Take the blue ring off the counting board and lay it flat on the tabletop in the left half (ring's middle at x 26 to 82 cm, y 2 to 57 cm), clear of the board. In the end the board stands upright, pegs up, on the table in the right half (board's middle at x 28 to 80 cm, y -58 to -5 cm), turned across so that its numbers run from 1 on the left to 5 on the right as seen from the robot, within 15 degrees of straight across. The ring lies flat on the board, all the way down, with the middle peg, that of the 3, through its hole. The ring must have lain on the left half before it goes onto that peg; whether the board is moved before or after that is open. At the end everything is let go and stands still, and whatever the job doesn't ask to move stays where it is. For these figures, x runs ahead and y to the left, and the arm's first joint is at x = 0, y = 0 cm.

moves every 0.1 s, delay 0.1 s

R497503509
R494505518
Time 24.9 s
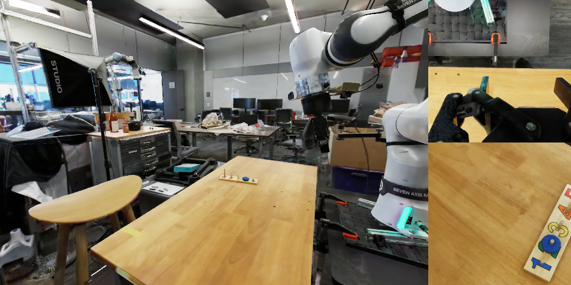C512 R584536386522596486452498412083e683438377

R487511538501499501500
R481516555501498502500
R477520567501497502500
R474522573501496502500
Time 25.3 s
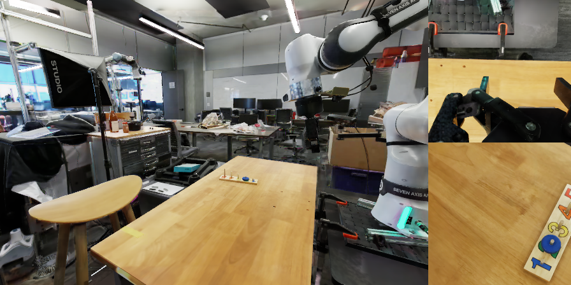C512 R581539396520597487452498412083e678436378

R472522575501495503500
R470522575501495503500
R469521575502495503500
R469521575502495503500
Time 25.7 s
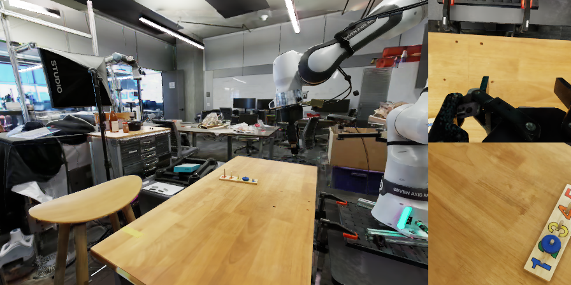C512 R574546418515598490455498411083e666433383

R469522576502495503500
R469522576502495503500
R469524577502494503500
R469525577502494503500
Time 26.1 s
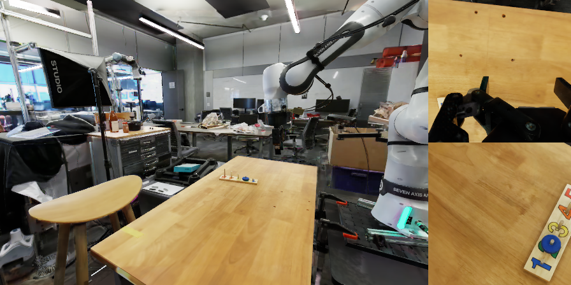C512 R567552439511599493458498409083e653432392

R469528577502494503500
R469530577502495503500
R469533577503495503500
R469534577503494503500
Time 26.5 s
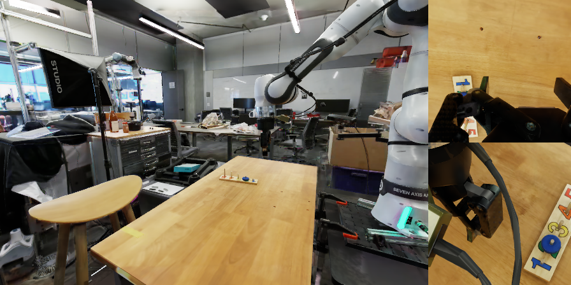C512 R559560460506600495462498408083e639434403

R469537576503494503500
R469539575503494503500
R470542573502495503500
R470544570502495503500
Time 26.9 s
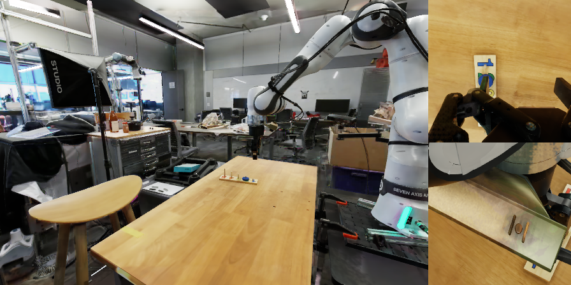C512 R553570481503600499466500406083e626441415

R472543562501497503500
R473540555500497503500
R477532544
R480524535
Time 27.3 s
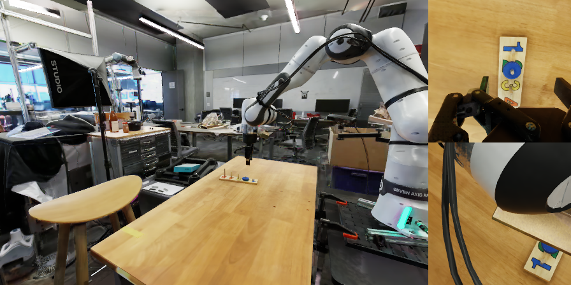C512 R547583497502600500468500405083e616451427

R484513523
R488505514
R491500508
R493498505
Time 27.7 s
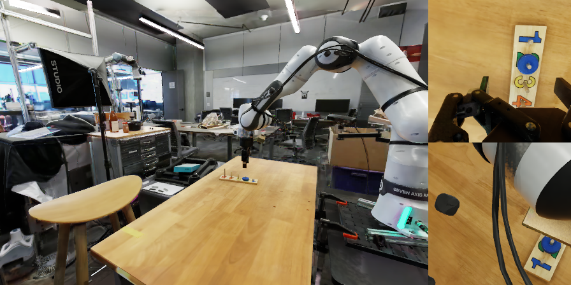C512 R545588504501600500469501405083e612457432

R494497503
R495498503
R496499502
R498500501
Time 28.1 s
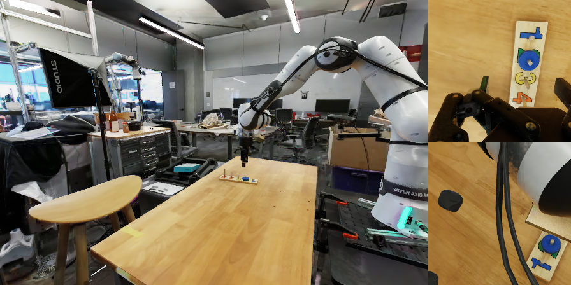C512 R543587504500600500470500405083e611457432

hold
hold
hold
hold
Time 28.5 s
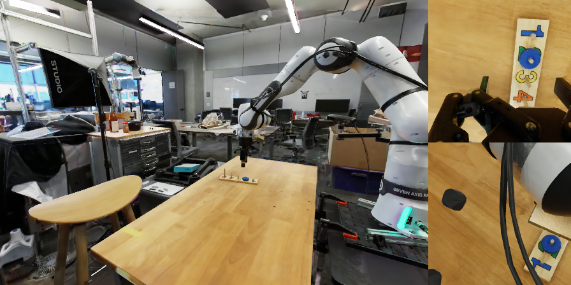C512 R543587505500600500470500405083e611458432

hold
hold
R501503493500501500475
R502506485500501500475
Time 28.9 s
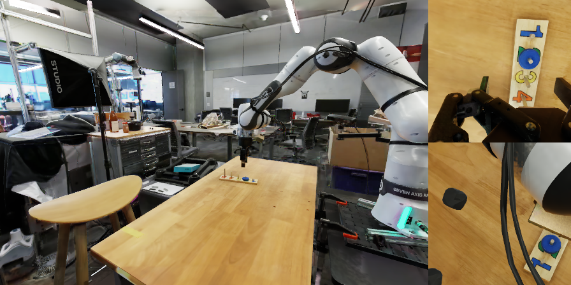C512 R543587505500600500470500405081e611458432

R504519480501502500479
R505531476501502500488
R504538482502503500500
R502541489502503500500
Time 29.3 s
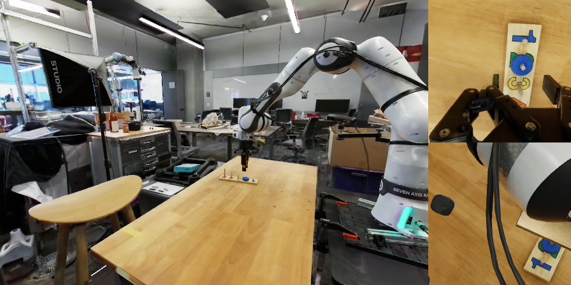C512 R543592500500600498470498405058e610458433

R501534495503502500500
R500526499503502501500
R498514500503502501500
R497506501503502501500
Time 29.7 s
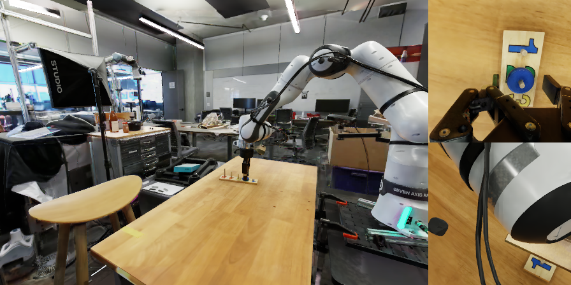C512 R545603498501600498470498405058e608462434

R497501501503502501500
R496499501503502501500
R497499501503502501500
R497499501502502501500
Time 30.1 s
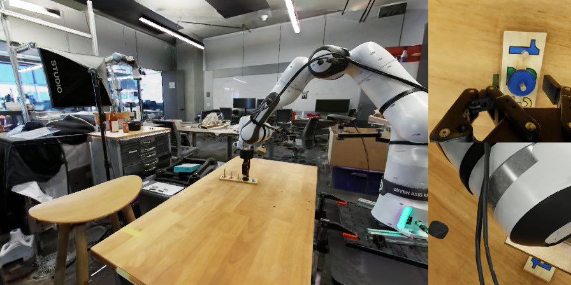C512 R545604498501600498470498405058e607463435

hold
hold
hold
R503501500
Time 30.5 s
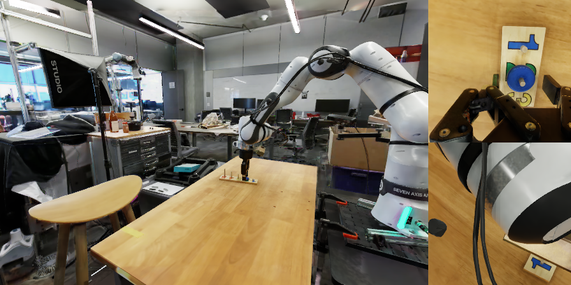C512 R543603498500600499468499405058e607463435

R503501500
R503500499
R501500499
hold
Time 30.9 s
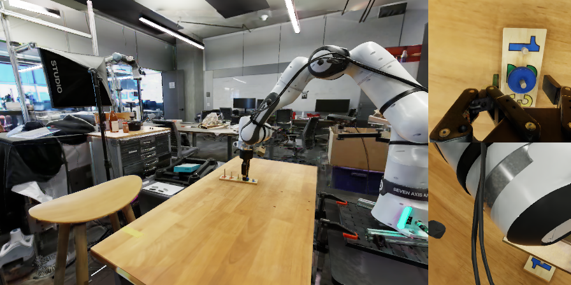C512 R544604498500600500468500405058e607463434

hold
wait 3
R500499500500500500460
R500499500500500500460
R500499500500500500460
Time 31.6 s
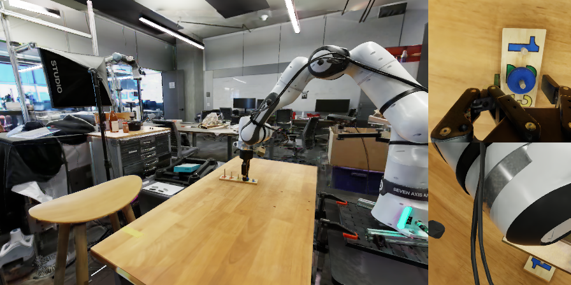C512 R544604498500600500468500405050e607463434

R500499500500500500460
R500499500500500500462
R500499500500500500462
R500499500500500500462
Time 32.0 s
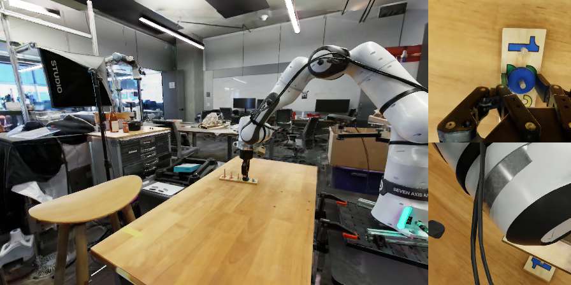C512 R544604498500600500468500405038e607463434

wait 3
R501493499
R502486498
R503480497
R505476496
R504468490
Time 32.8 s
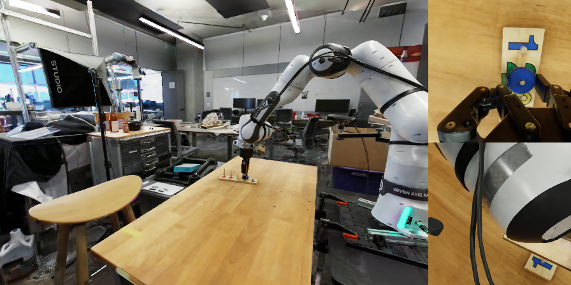C512 R543601498499600501468500405038e608461433

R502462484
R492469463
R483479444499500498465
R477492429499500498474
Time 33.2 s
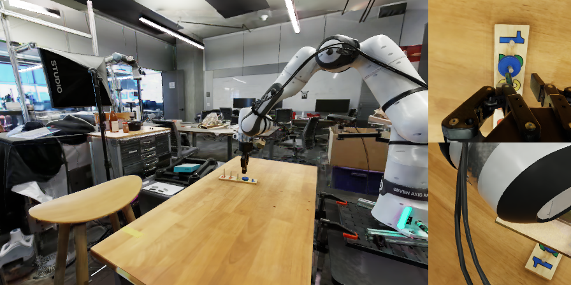C512 R541592494498600501468500405022e610456429

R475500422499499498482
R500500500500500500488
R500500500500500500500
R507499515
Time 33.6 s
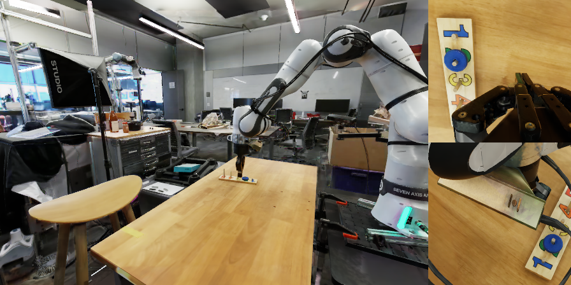C512 R533591477499600499468499405000e609453422

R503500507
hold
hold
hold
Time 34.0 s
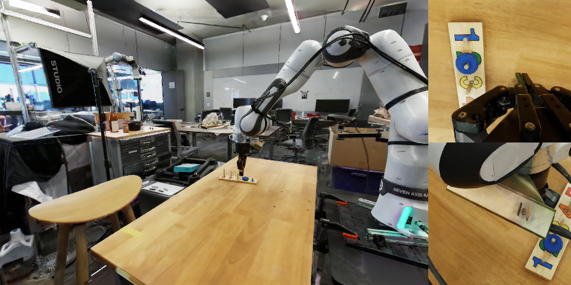C512 R535590480499600500466499406000e609453423

R501501507500497500540
R505501515500497499540
R511501530500497499540
R517502542500497499540
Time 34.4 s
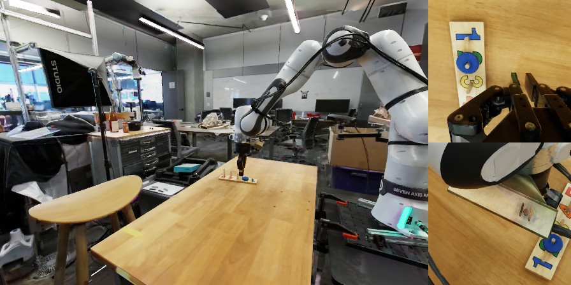C512 R536590481499600500467499406016e610453424

R519504547500497498538
R519506547499497498529
R513508538499497497521
R509508530499497497513
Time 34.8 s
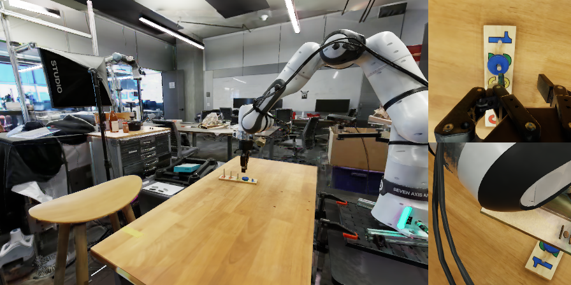C512 R541589493498600501468500405049e612454427

R503508518499497498505
R500507511499498498500
R500506506
R500506505
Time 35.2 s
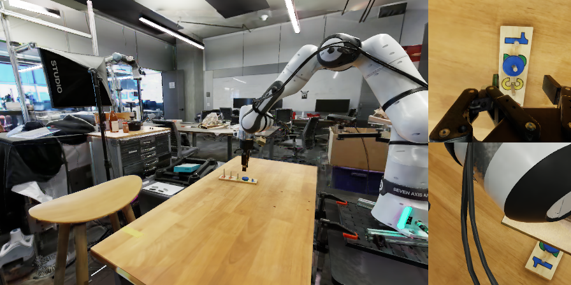C512 R543590498499600501469500405058e612455430

R500505504
R500505504
R500505504
R501504504
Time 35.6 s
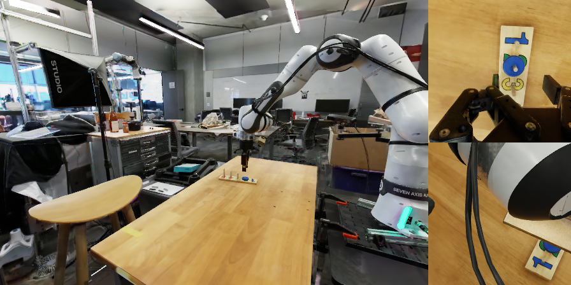C512 R543590498500600500470500405058e611456430

R501503503
hold
hold
hold
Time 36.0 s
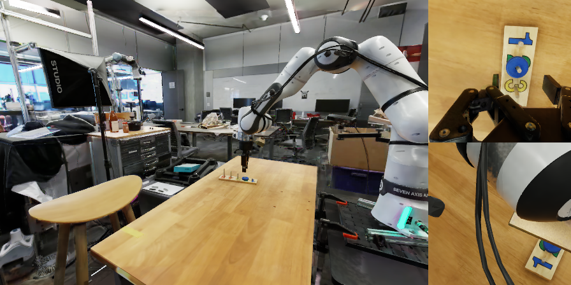C512 R543592499500600500470500404058e611457431

R500498499
R500498498
R500499498
R500499498
R500499498
R500499499
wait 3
R502507498
R503515498500501500500
R503527497500502500500
R502537498
R500537501
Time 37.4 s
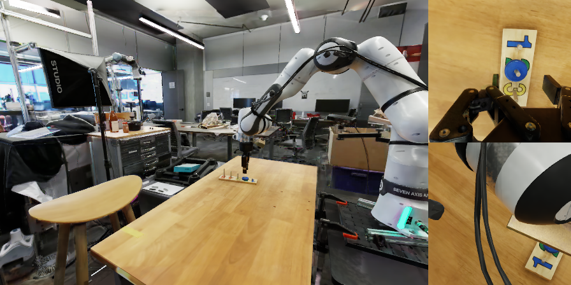C512 R544594498501600499471499404058e610458432

R498532502502502502500
R497521503502502502500
R495512503502502502500
R495506504502502502500
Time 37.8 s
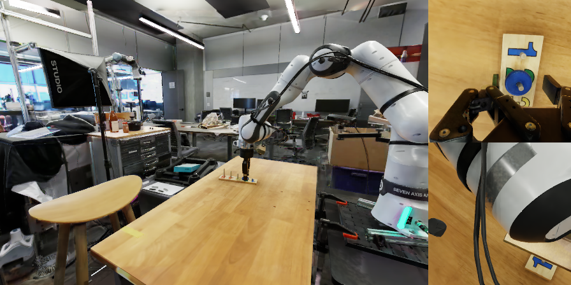C512 R545602497502600499471499404058e608462434

R495504504502502502500
R495504504502502502500
R495504504501502502500
R497504502
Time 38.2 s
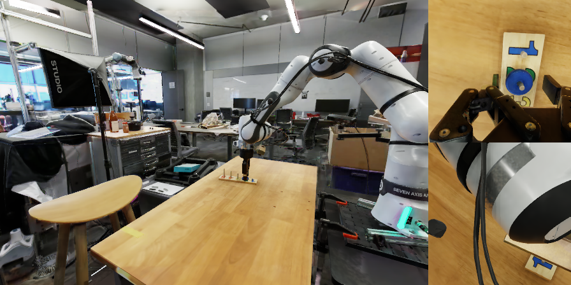C512 R544602498501600500470500404058e607462434

R498504501
R498503501
R499502501
R499500500
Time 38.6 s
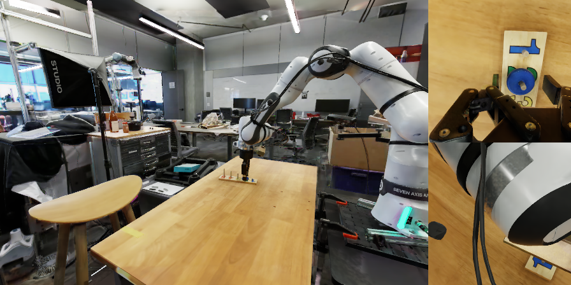C512 R544604498501600500469500405058e607463434

hold
hold
hold
hold
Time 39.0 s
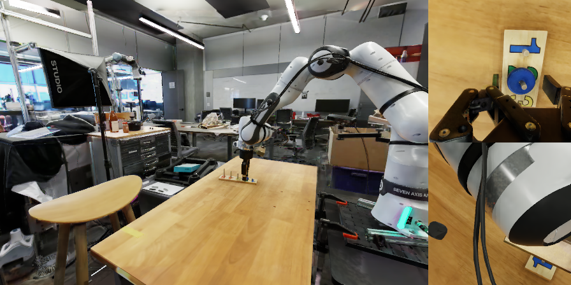C512 R544604498500600500469500405058e607463435

hold
hold
R500500500500500500460
R500500500500500500460
R500500500500500500460
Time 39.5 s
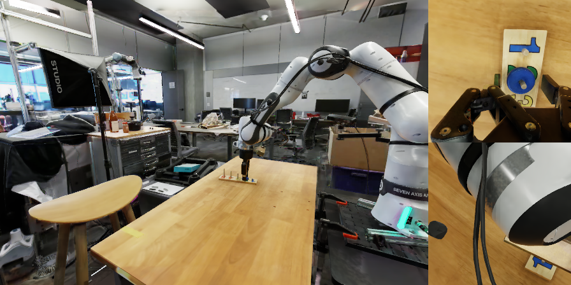C512 R544603498500600500468500405050e607463435

R500500500500500500460
R500500500500500500462
R500500500500500500462
R500500500500500500462
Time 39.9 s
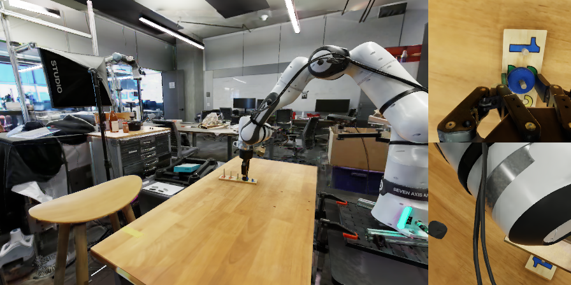C512 R543603498500600500468500405038e607463435

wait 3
R501494499
R502488499
R503481498
R504474496
R503463490
R502455484
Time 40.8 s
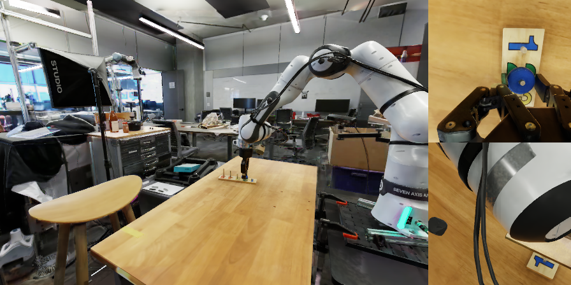C512 R542601499499600501468500405038e608462434

R494463461
R486473439
R481486422
R479494416
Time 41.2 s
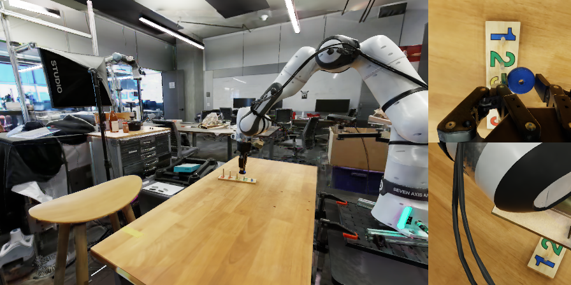C512 R537592491498600500469499405038e609457429

R479497418
R480498423
R482501429503501499490
R482505433503501499490
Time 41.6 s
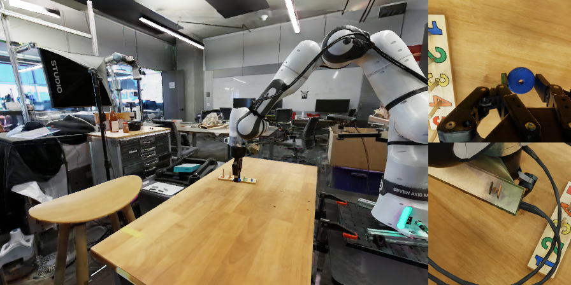C512 R527593465499600498469497405038e606454420

R490518452503500499490
R496529471503500499490
R502533490503501499490
R505534501
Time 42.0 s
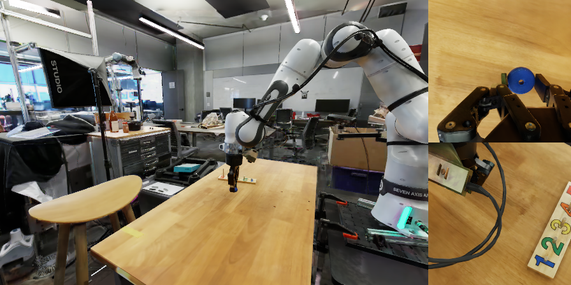C512 R522598449500600498469498405038e603455415

R504526504
R502518505
R500509505
R500503506
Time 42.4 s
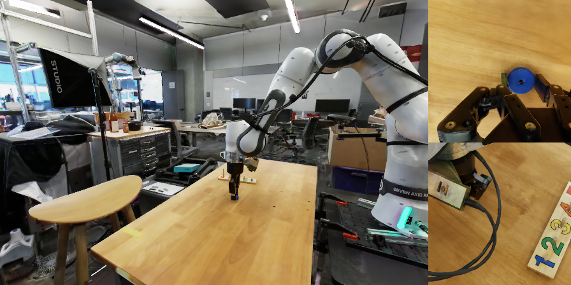C512 R523606448500600498469498405038e599459416

R500501506
R500501505
R500501505
R500501505
R501501504
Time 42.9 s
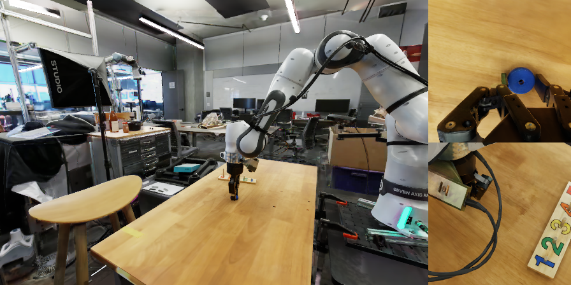C512 R523606449500600499469499405038e599459416

R500501502
hold
hold
hold
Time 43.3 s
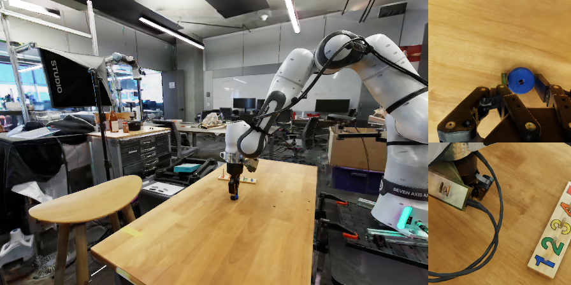C512 R523606450500600500468500405038e599459417

hold
hold
R500500500500500500540
R500501500500500500540
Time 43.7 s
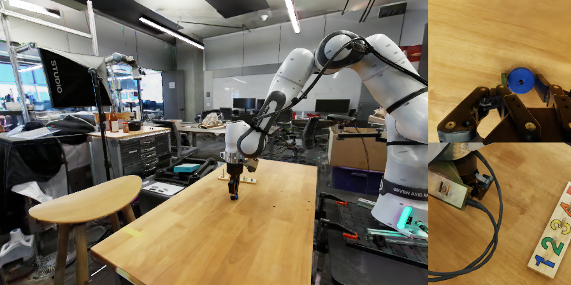C512 R523606450500600500468501405038e599459416

R500501500500500500540
R500500500500500500537
R500491500500500500529
R500482500500500500520
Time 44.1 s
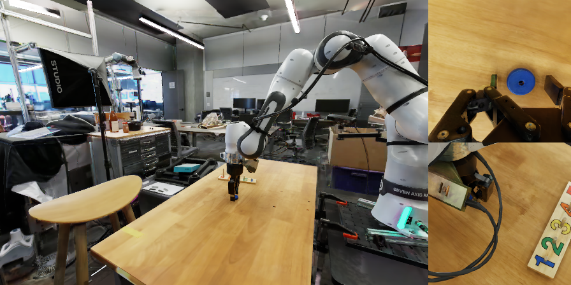C512 R523607450500600500469501405066e599459416

R502464503500500500512
R505447505
R511443522
R517445537
